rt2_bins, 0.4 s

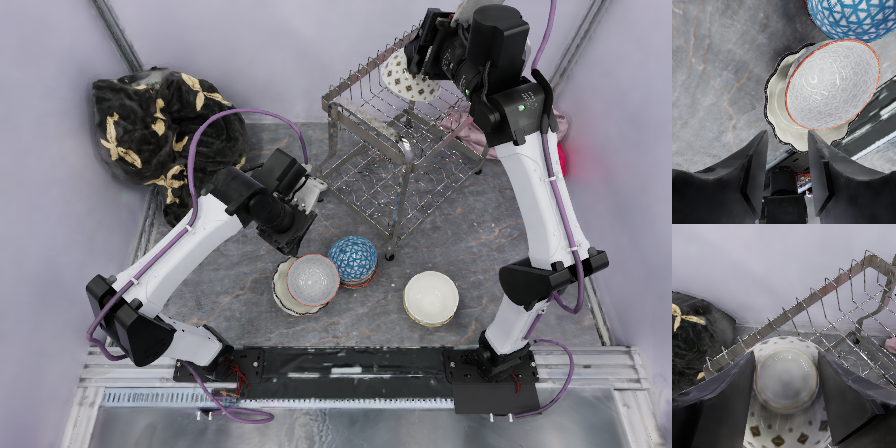R 449 -128 498, 95 29 -12, 25 -93 -25, 51. L 205 134 210, 22 -26 -94, -65 -76 6, 32. Camera -170 9 954, 50 3 -87, 1 -100 -3

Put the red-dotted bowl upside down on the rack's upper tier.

0 155 110 112 109 127 121 225 128 129 109 145 150 127 164
